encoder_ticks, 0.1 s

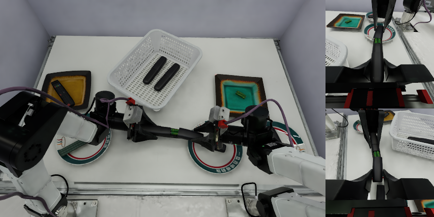R joints 13 74 15 28 -56 -27, 229 -114 91, 27 92 -29, 96 -28 0, 32. L joints -23 112 35 49 72 23, 253 24 64, -12 -98 -14, -99 11 6, 35. Camera 1 5 707, 47 -1 -88, -2 -100 1
2200,2893,2224,2368,1408,1743,32,1787,3319,2445,2607,2863,2312,35

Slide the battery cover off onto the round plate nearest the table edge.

2193,2909,2201,2340,1418,1730,0,1785,3321,2446,2628,2869,2309,0
